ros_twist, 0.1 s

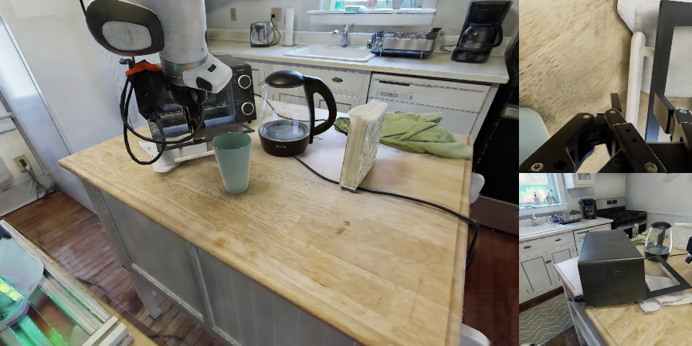R 442 -90 113, 23 29 -93, 53 77 37, 38. Camera 18 -556 391, 70 46 -55, 53 -85 -4

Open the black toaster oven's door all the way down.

twist: {linear: {x: 0.004, y: 0.001, z: -0.003}, angular: {x: 0.00, y: 0.00, z: 0.00}}
gripper: {position: 0.079}
